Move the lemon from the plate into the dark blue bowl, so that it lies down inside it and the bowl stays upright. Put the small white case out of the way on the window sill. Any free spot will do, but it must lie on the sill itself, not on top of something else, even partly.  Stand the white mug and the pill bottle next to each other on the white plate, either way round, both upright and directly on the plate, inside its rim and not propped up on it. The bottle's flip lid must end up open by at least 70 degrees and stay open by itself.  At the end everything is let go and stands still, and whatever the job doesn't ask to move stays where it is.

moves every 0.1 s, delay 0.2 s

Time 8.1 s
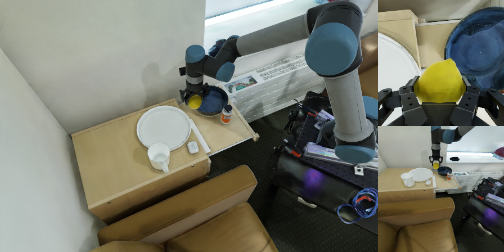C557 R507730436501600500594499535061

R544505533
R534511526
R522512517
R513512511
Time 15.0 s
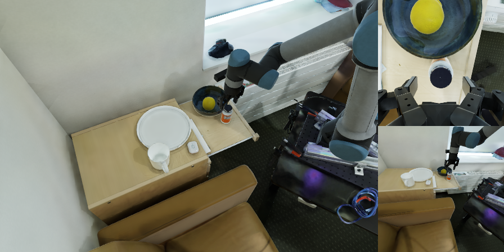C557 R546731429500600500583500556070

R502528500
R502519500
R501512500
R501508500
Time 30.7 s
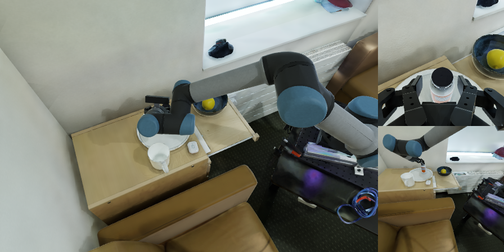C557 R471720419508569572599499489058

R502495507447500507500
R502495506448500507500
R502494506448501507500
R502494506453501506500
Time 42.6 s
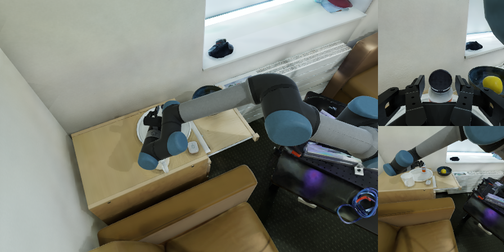C557 R471718416514519597599500486050

R491492455485500501500
R487491446472500502500
R484490441461500503500
R481488439453500504500
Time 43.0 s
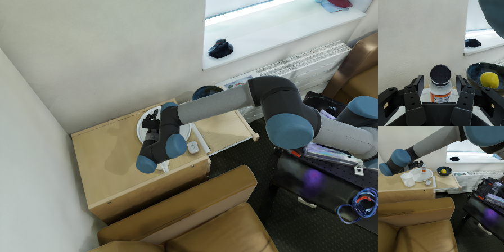C557 R470717410514524596599499486051

R478487438448499505500
R477485438446499505500
R476484437445499505500
R477483439445499506500
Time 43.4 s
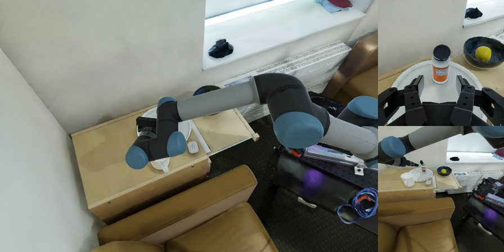C557 R467717396515556581599496485051

R477482440446499506500
R479482445450500506500
R480482450454500505500
R483483458461500505500
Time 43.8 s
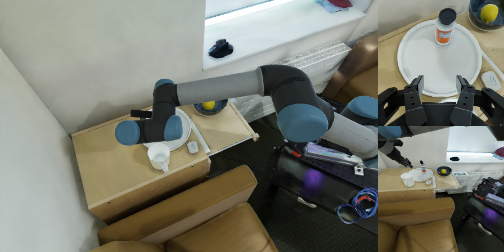C557 R462715381512587548599493487051

R485484464466500504500
R488486472473500503500
R491487478478500503500
R493489486486500502500
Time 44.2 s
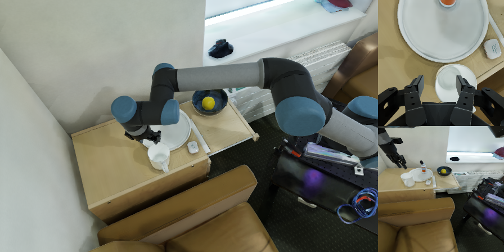C557 R458713369509598515599492489051

R496492493491499502500
R497492497495499501500
R498494500
R498494502
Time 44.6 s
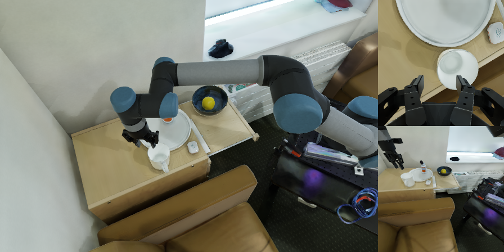C557 R457712365508600500599492490051

R499495502
R499496502
R500497502
R500497501
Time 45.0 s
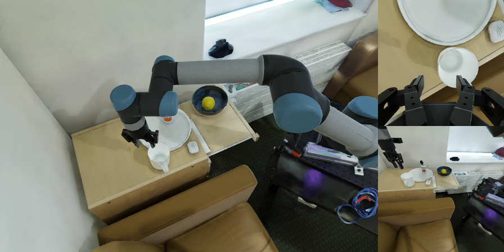C557 R456711364508600499599492491051

R500498501
hold
hold
hold
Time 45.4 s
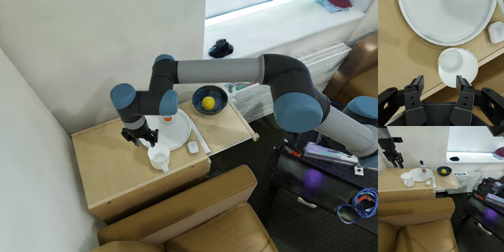C557 R456710365508600499599492491051

hold
hold
R501508500501500500487
R501514499501500500487
R502527499501500500487
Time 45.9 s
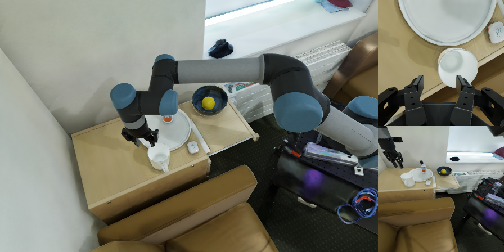C557 R456710365508600499599492491051

R503538498
R503546498500500500494
R503551498
R503549498
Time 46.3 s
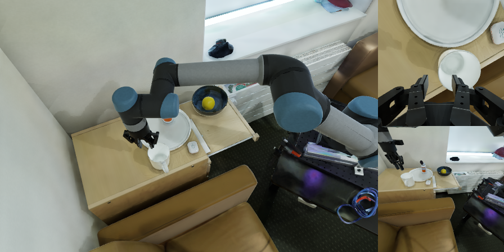C557 R457715365507600499599493491038

R502545498
R502537498
R501530498
R501521498
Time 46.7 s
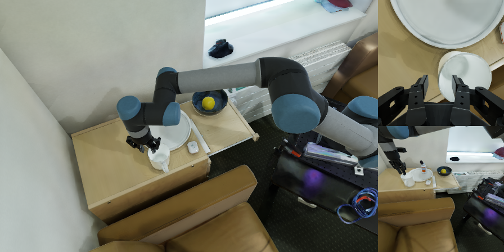C557 R457725365507600500599493491038

R501515498
R501511498
R501508498
R501506498
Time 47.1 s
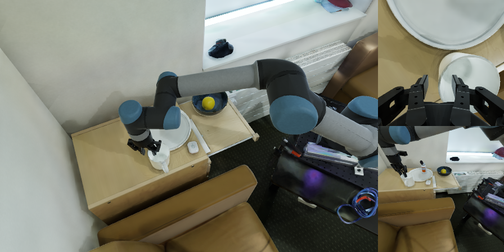C557 R457729365507600500599493491038

R501504498
R501502498
hold
hold
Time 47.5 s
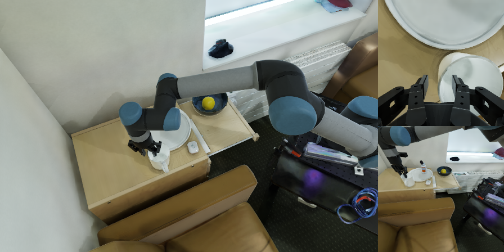C557 R457731365507600499599493491038

hold
hold
R500498501
R500498501
R500498501
R499498501
R499497501
R499497501
R499497501
R499498501
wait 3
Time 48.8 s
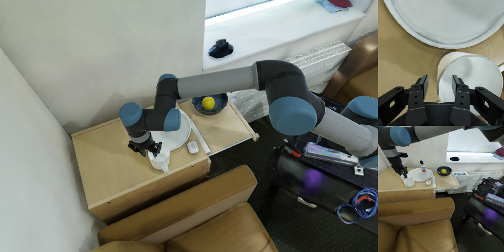C557 R457731365508600499599492491038

hold
R500500500500501500462
R500500500500501500462
R500500500500501500462
hold
R500500500500501500471
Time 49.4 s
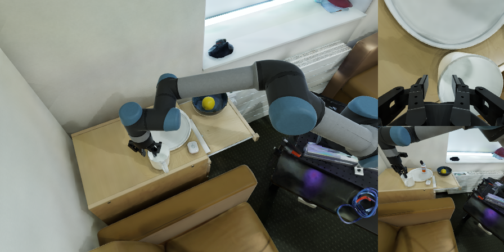C557 R457731365507600499599493491034

R500500500500500500485
R500500500500500500494
R500500500500500500494
R500492500500500500494
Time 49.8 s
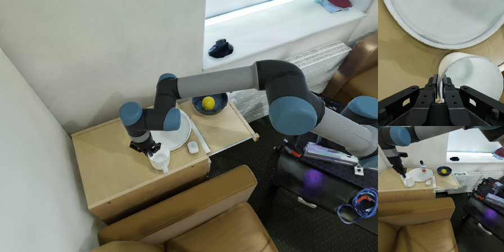C557 R457731365507600499599493490006

R500484500
R500470509
R499459518
R498463541
R498472561
R497482574
